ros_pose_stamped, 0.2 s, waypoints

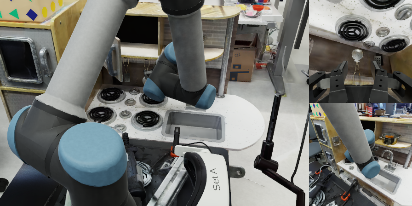R 683 5 183, 64 35 -69, -48 88 0, 42. Camera -378 -181 786, 81 15 -56, 18 -98 0
pose: {position: {x: 0.6828, y: 0.0049, z: 0.1827}, orientation: {x: -0.230, y: 0.889, z: 0.096, w: 0.384}}
gripper: {position: 0.0418}

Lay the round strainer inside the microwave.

pose: {position: {x: 0.7052, y: 0.0069, z: 0.1734}, orientation: {x: -0.229, y: 0.881, z: 0.099, w: 0.403}}
gripper: {position: 0.0416}
